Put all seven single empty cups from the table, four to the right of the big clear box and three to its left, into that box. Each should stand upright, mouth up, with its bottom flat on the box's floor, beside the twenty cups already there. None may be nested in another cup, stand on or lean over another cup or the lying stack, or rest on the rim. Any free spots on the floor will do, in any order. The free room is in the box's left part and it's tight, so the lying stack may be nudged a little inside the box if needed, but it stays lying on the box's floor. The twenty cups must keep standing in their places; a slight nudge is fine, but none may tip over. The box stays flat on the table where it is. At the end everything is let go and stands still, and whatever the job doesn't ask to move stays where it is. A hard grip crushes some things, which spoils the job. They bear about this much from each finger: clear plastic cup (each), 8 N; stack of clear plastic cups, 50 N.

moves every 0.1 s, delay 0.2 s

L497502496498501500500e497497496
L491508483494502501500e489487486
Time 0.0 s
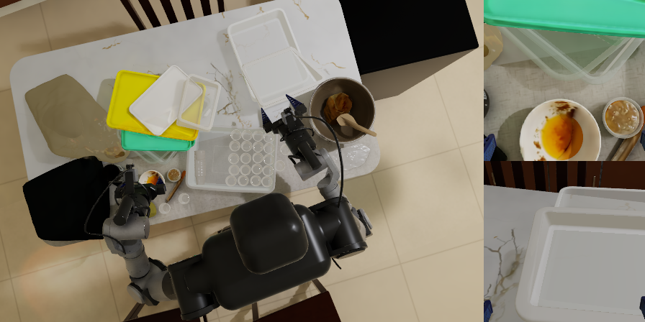C585 R526812332455529584588498548104e592800218 L409811260495582557600500509104e419791172

L482514467488504502500e481473474
L476516455484505501500e475461469
L474512450482505500500e474451469
L476507450481504500500e476447475
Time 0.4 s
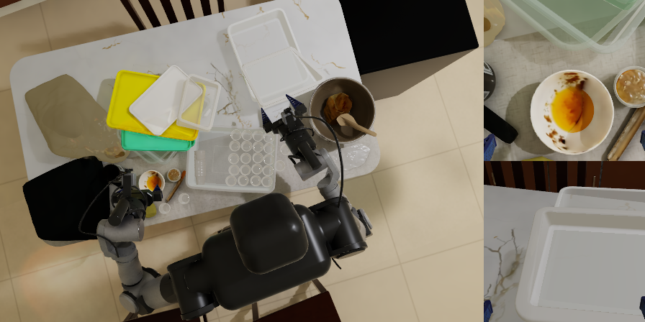C585 R526812332455529584588498548104e592800218 L405815250497588547600502503104e414783165

L479502457483504500500e480448482
L485499467487503499500e486457489
L491499480492501499500e492473494
L496500492e498490498
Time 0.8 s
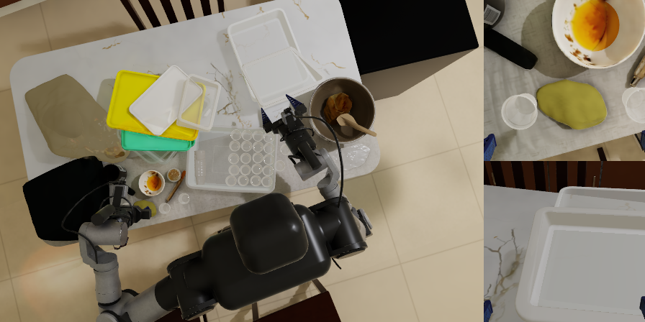C585 R526812332455529584588498548104e592800218 L397817232500597524600501496104e405764156

hold
hold
hold
hold
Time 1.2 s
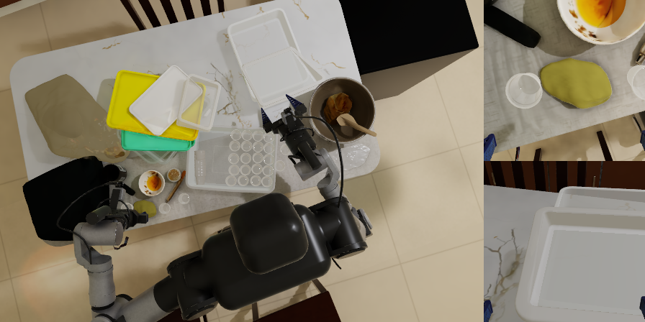C585 R526812332455529584588498548104e592800218 L395817229501598520600500495104e403758155

L498505502500502499500e499498500
L493517507501507498500e496493503
L483531508500510498500e493486506
L473539502499510499500e491483508
L468537497499508501500e492484508
L475525494499504502500e495489505
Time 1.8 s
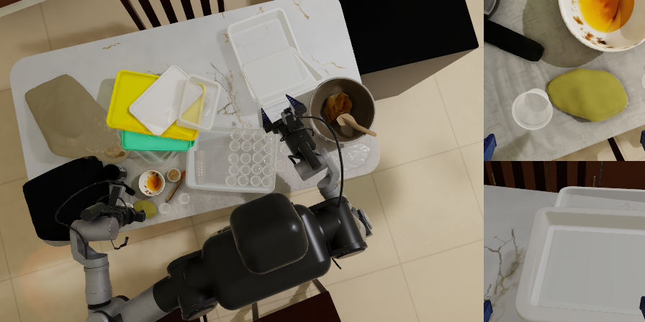C585 R526812332455529584588498548104e592800218 L390825232505598521599498483104e401755157

L489511496e498495502
L498502499
hold
hold
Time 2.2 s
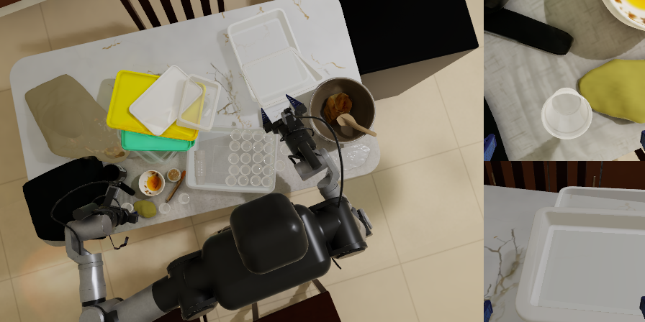C585 R526812332455529584588498548104e592800218 L383834230505598519597500478104e399751159

hold
L500506501500500500460
L500512501500500500460
L500515501500500500471
L500511501500500500490
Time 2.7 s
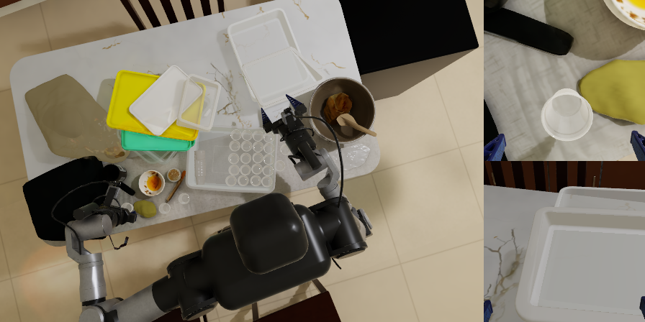C585 R526812332455529584588498548104e592800218 L382835230505598519597500478080e399752159

L500511501
L500513501
L501511500
L500508500
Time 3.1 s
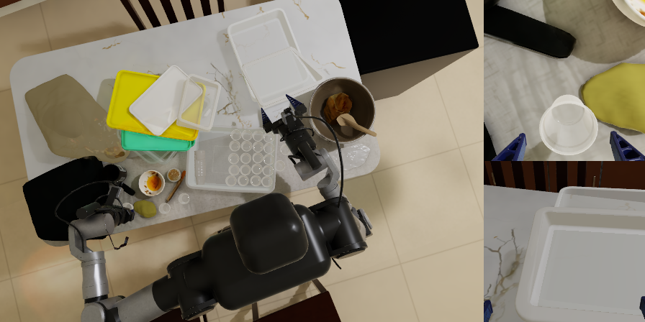C585 R526812332455529584588498548104e592800218 L382840230505598519598500478061e399754160

L499507501
L500505501500500500477
L500501501500500500477
L500500501500500500488
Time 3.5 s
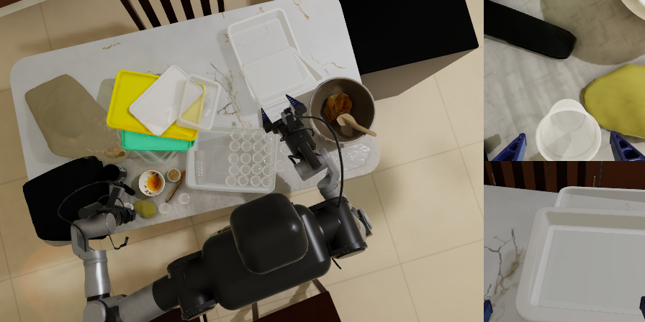C585 R526812332455529584588498548104e592800218 L382844230505598519598499478056e400756160

hold
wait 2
L500494500
L500488500
L500485500
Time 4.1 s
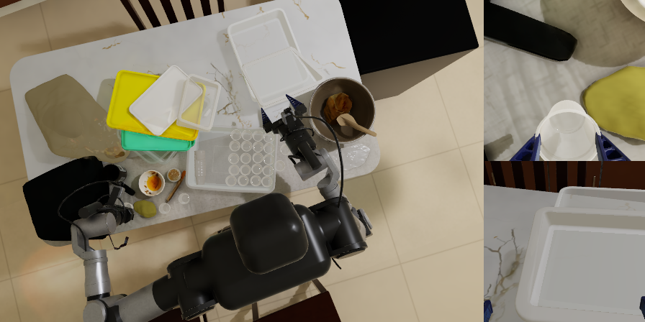C585 R526812332455529584588498548104e592800218 L382844231505598519598499478041e400756160

L500485499
L500485499
L500485500
L500485500
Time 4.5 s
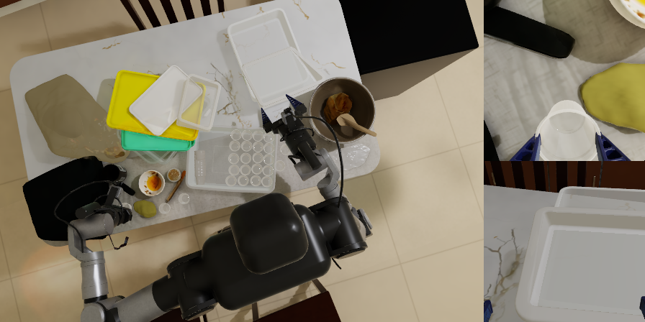C585 R526812332455529584588498548104e592800218 L382838231505598519597499478041e399753160

L500490499
L502491500
L505489500
L505485502
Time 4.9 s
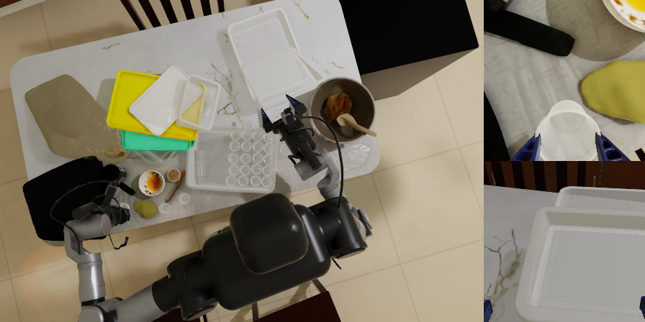C585 R526812332455529584588498548104e592800218 L382833231505598519598500478041e399750159

L505486501
L505486502
L505486501
L505487501
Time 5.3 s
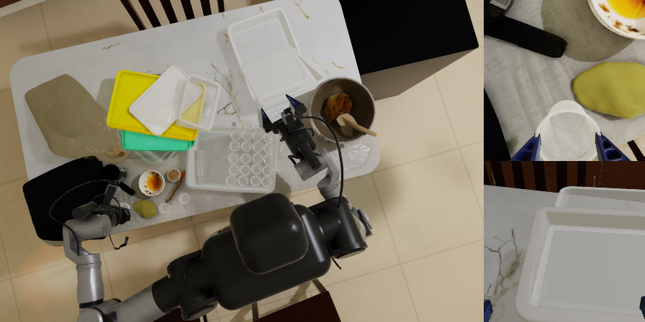C585 R526812332455529584588498548104e592800218 L384828231505598519598499478041e399748158

L505488501
L505487501
L505486502
L505488501
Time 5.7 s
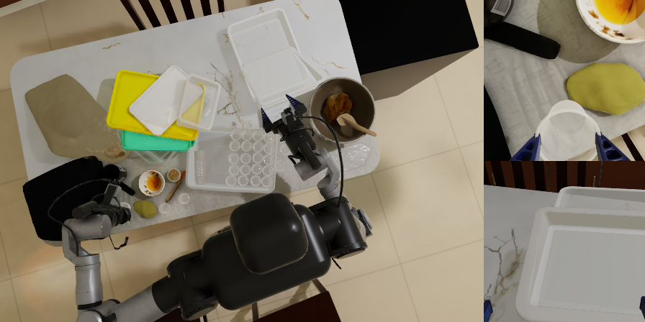C585 R526812332455529584588498548104e592800218 L386822232505598519598499478041e399746158

L503493500
L501498500
hold
hold
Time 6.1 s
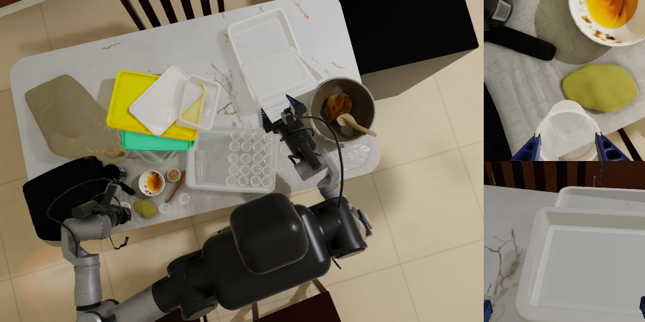C585 R526812332455529584588498548104e592800218 L388819232505598519597500478041e398745158

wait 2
L502500501e500501500
L506503505501500499500e500504502
L513506510501500498500e499508504
L521508515502500496500e498512508
L529509520503501495500e498515512
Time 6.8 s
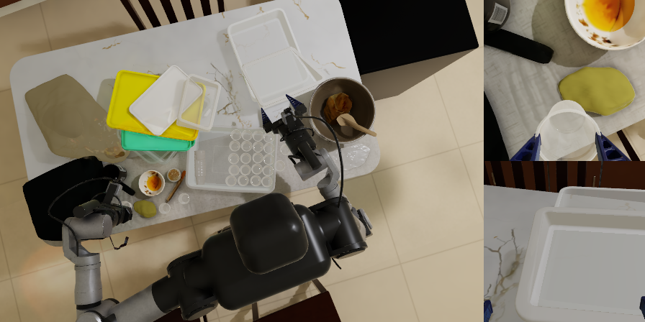C585 R526812332455529584588498548104e592800218 L390819234506598520598499478041e398746159

L536510525503502494500e497518516
L544509529503503493500e496520522
L550508532502504493500e496520527
L556506533502506493500e497519532
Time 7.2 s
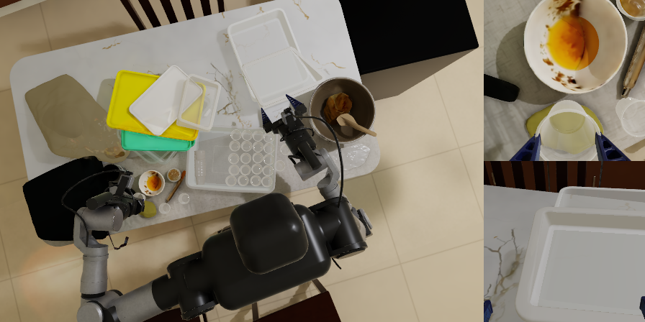C585 R526812332455529584588498548104e592800218 L402823242514596523597492477041e397752165

L560503532502507494500e498517536
L563501529502508495500e499514539
L565498526501510496500e500510543
L565497522501512497500e502506547
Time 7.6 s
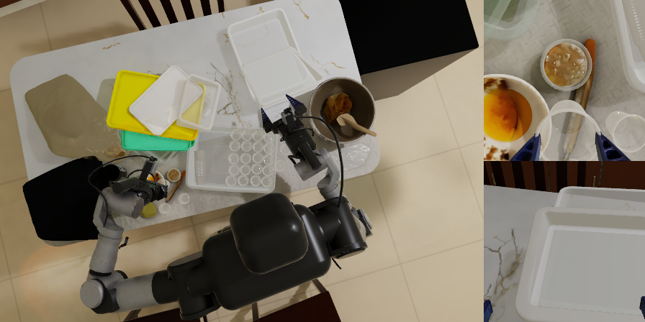C585 R526812332455529584588498548104e592800218 L425826255524594524594483470041e396759178

L563495517501512500500e504501548
L559495510501512502500e506496549
L553495504501513503500e508492547
L545497500500513505500e510488545
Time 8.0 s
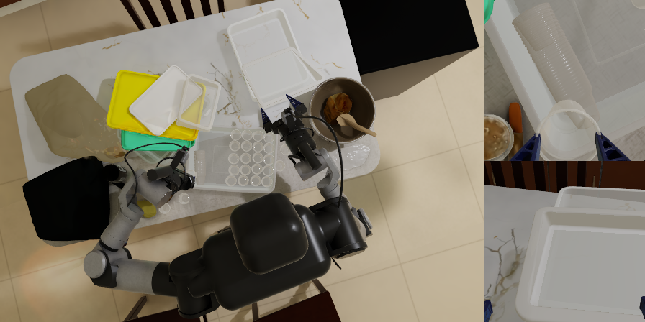C585 R526812332455529584588498548104e592800218 L451824263530593520588481457041e397761197

L537498497500512507500e511484543
L528499495501511508500e512482538
L520501493501509508500e512481532
L514501493501508508500e512481528
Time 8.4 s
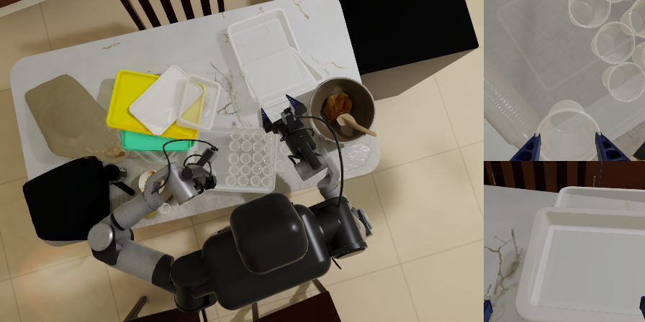C585 R526812332455529584588498548104e592800218 L469823263526595516581487443041e401756215

L509501494501507508500e511483523
L505501496501505507500e510485518
L502501497501504505500e507489512
L501501498501503503500e504493506
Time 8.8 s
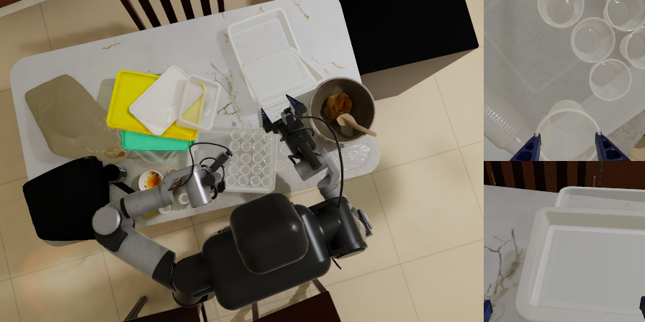C585 R526812332455529584588498548104e592800218 L474824261516598514576497436041e405749225

Le502497503
hold
hold
hold
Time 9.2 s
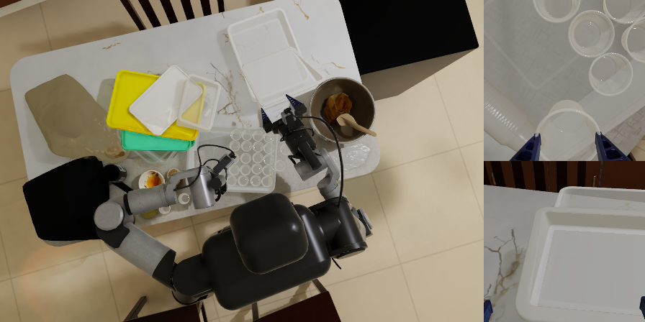C585 R526812332455529584588498548104e592800218 L474824260513598514575500433041e407746228

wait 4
L500506500
L500512500
L500515498
L500515498
L500516498
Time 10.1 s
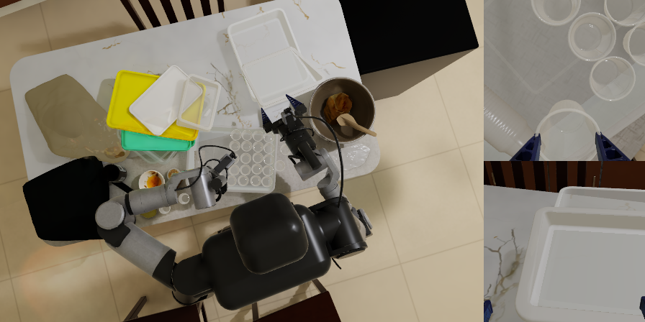C585 R526812332455529584588498548104e592800218 L474827260513598515574500433041e407748228

L499516498
L499514498
L500513498
L500514499
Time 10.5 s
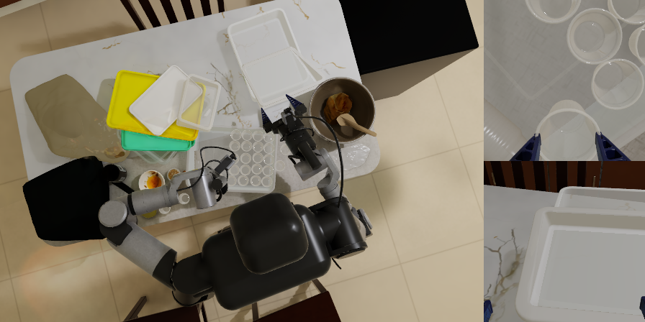C585 R526812332455529584588498548104e592800218 L474833260513598515574500433041e408752228

L499516499
L499514499
L499513498
L500513499
